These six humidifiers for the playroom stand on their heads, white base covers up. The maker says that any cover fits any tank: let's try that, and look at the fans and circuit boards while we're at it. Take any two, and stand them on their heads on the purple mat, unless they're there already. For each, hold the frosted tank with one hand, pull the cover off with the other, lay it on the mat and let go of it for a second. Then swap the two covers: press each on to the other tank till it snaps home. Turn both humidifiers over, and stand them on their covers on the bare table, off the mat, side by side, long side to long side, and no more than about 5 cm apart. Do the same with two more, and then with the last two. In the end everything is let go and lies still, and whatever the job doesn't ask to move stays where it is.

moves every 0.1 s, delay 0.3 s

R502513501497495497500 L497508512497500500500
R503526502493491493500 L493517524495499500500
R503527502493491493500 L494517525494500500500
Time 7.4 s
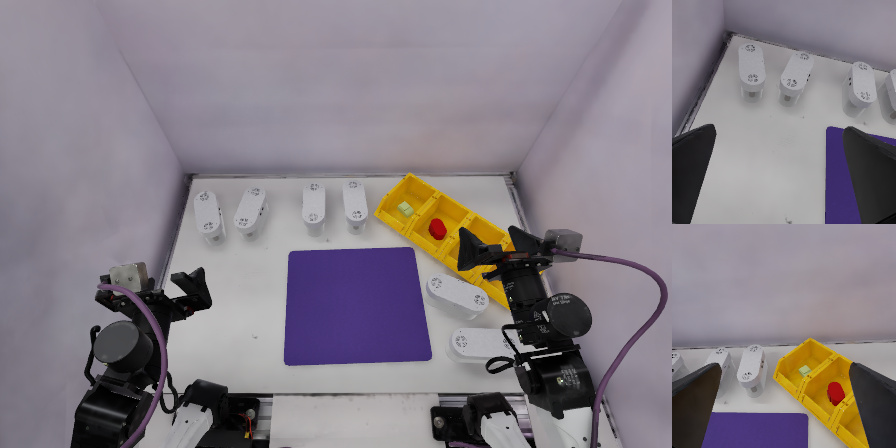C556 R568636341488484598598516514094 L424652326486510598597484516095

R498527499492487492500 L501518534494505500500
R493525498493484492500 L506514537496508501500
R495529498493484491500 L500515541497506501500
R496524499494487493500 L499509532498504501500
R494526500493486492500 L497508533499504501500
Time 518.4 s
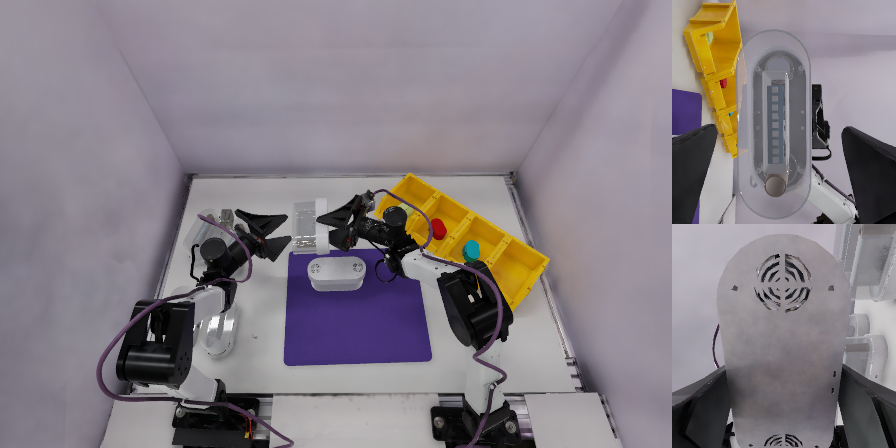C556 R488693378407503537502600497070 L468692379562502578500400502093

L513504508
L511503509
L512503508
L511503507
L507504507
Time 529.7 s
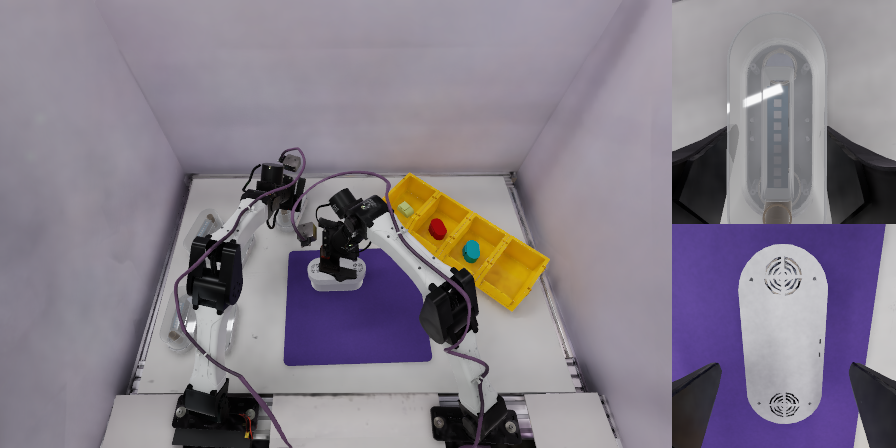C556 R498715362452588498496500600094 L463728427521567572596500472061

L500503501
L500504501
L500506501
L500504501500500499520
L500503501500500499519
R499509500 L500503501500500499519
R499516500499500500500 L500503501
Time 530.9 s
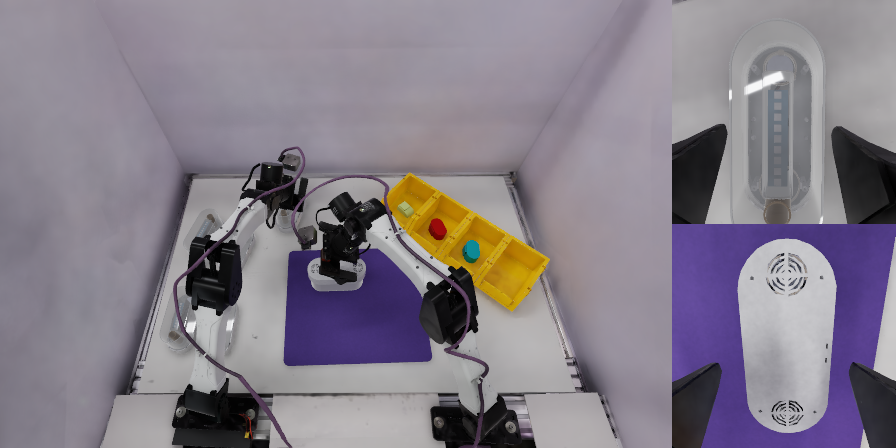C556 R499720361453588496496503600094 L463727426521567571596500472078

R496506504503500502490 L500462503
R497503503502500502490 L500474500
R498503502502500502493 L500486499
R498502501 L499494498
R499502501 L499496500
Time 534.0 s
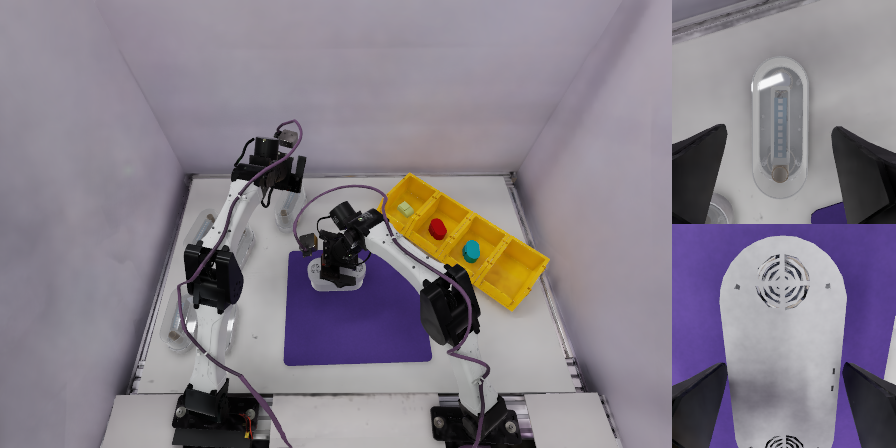C556 R498727362452588497496501600085 L463705427521567572596500472078

R500502499
R501502499
R501502499
R500502499
R500502500499500499460
R500502499499500499460
R500502500499500499460
R500502502500500500460
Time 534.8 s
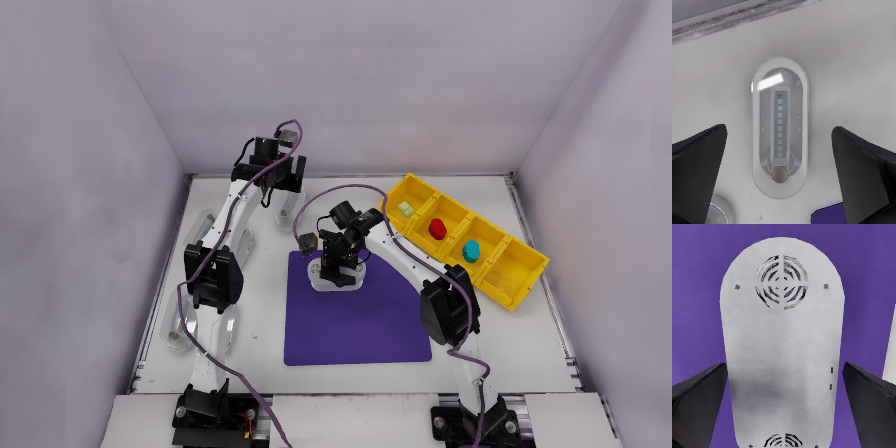C556 R498727362452587497496501600079 L463705427521567572596500472078

R499502502500500500460
R500502502500500500460
R500502502
R500502501
R500502501
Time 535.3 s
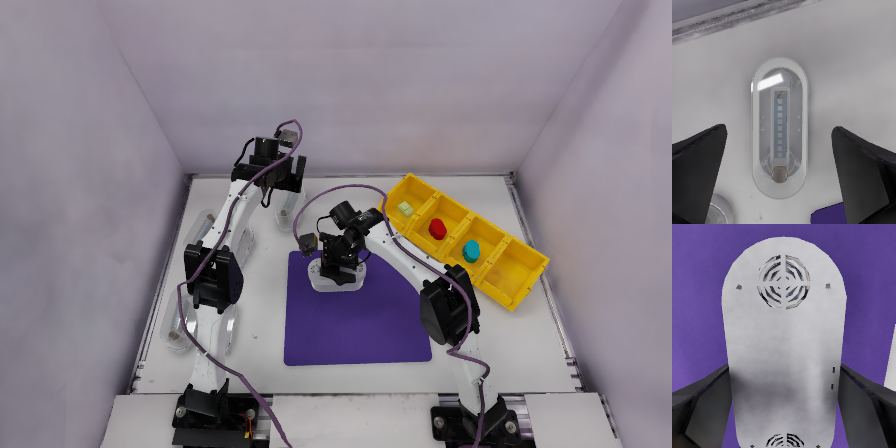C556 R498727362452588496496502600070 L463705427521567572596500472078

R499502501
R500493501
R500484501
R499475501498503503490
R500466501495506506490
R501466501490510510490 L500498500
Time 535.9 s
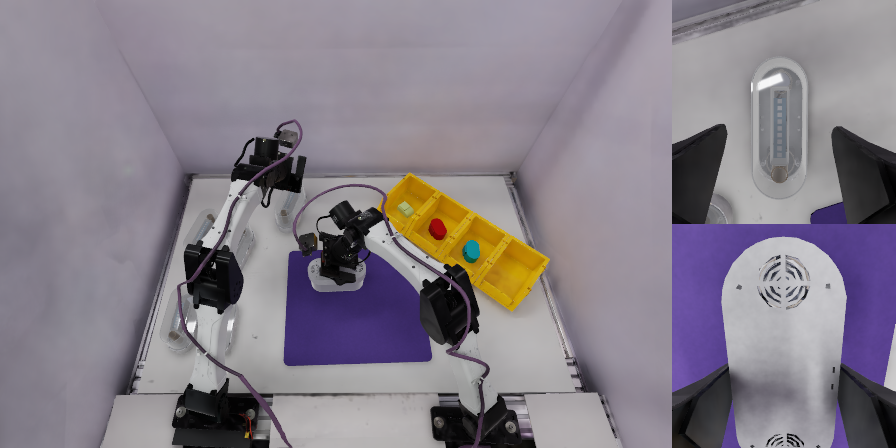C556 R498727362452588496496502600070 L463706427521567571596500472078

R501470500486513514490 L499498500
R504478503482516516490
R506483504480517516490
R503482505480517518490
R499480506481517519490
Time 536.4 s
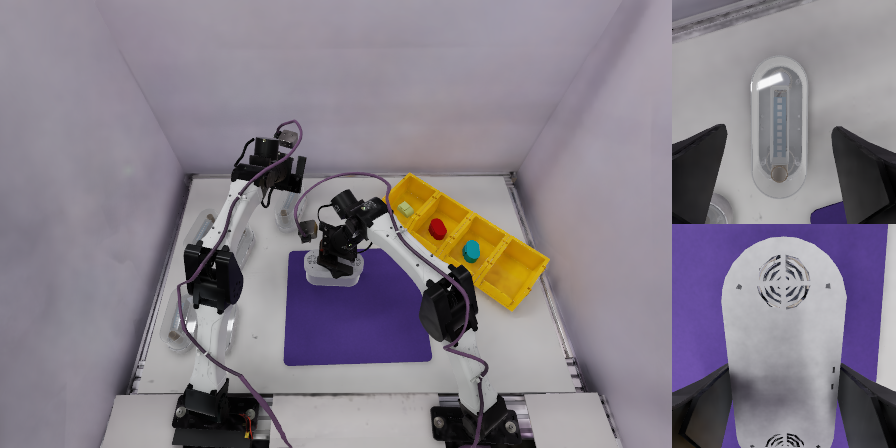C556 R497718363445583495503508600070 L463706427521567571596500472078

R496477507483517521490 L501500493499499493500
R495478508483516521490 L502500486498497485500
R496479508482516521490 L503498480497496478500
R497475509483516522490 L502491482499495474500
R497475510483516523490 L502487486501494472516
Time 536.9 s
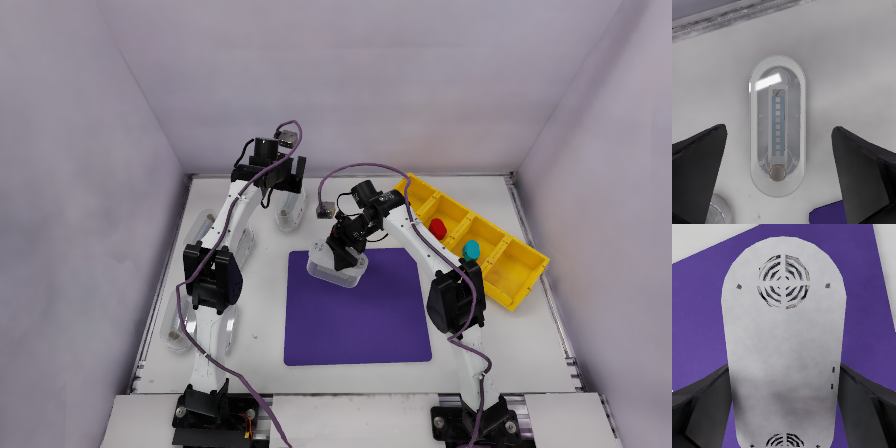C556 R499716367432572492522532592070 L464706425522567571596497472078

R498473509484517523490 L504488486500494471516
R498466510486517523490 L507491486500495471512
R497459512488516524490 L508492486499496471500
R497450513491515525490 L508493485499496471500
R497445514492515525490 L507491485499496471500
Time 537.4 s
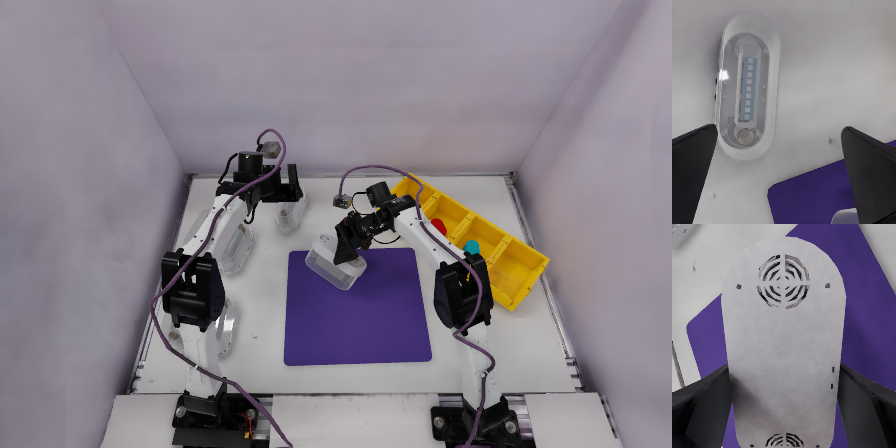C556 R500719371419559493535557574070 L463705415536562570593469480093

R498446513493514524490 L506490485499495470500
R499447512493513523490 L506489485499496470500
R500449512494512522490 L505489485499496470500
R501450511495512521490 L505489486499496471500
R502450511495512521490 L505489485499496471500
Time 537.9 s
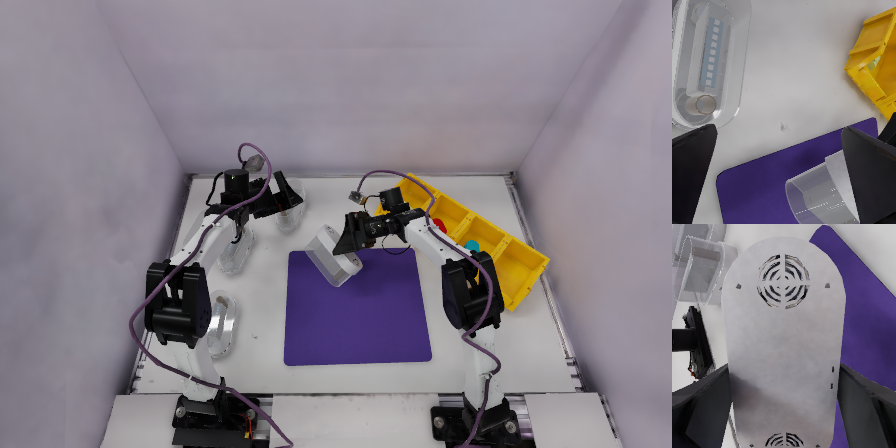C556 R499718375410543504539576551070 L465705406549550571579440488093

R503449511496513521490 L505488485499496471500
R504448512496513521490 L504488484500496471500
R505447513497514521490 L503487485500495471500
R506446515496515521490 L504487485500495471500
R507447516496517521490 L504486485500495471500
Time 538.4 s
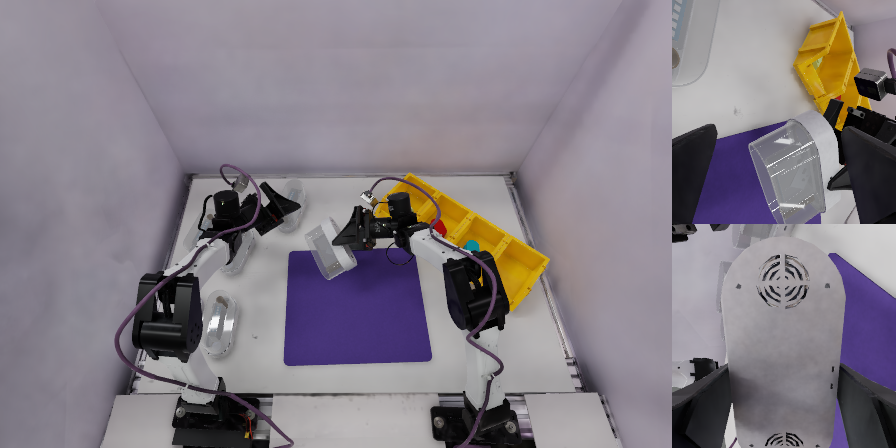C556 R499716379406530515533590529070 L466704398559535573555417496093

R507448518496518520490 L506485487500495472500
R508451517497518518490 L507485489500496474500
R508453516499516516490 L507485493501497479500
R509457514501514514490 L508487498502497483500
R509459512503512512490 L511492501501497488500
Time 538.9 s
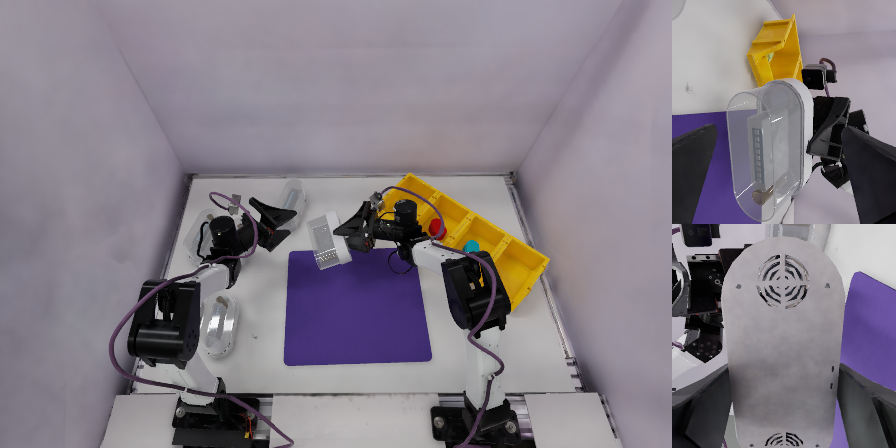C556 R499712383405518527520598507070 L467703390562518577525403503093

R509462510504511511490 L511498503500497490500
R509464509504511510490 L510505504499497492500
R509466508504511510490 L508510505497496493500
R508466507504510509490 L507514506496496494500
R507466506506508507490 L505517507495496496500
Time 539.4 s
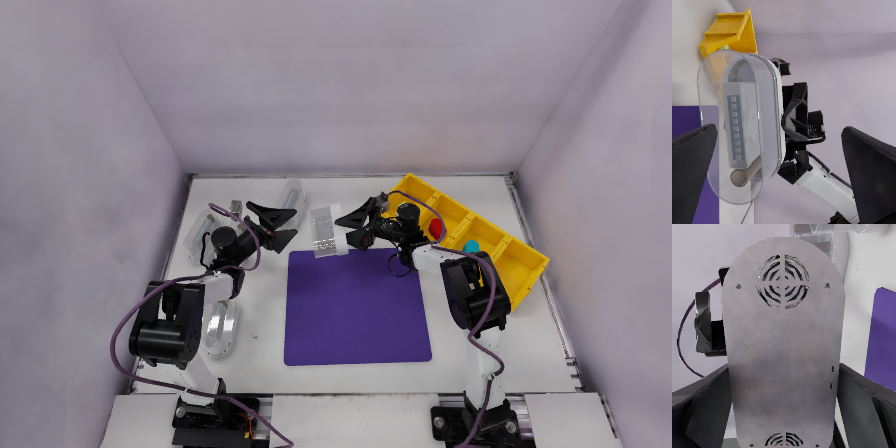C556 R500708387408511538510599494070 L471695386563503577505400499093

R506466504508506506490 L502518508496496498500
R506467503509505505490 L499519509496496499500
R506467502510504505490 L499520508496496500500
R506468501510504504490 L499521508495497501500
R505468501511504504490 L499521507495497501500
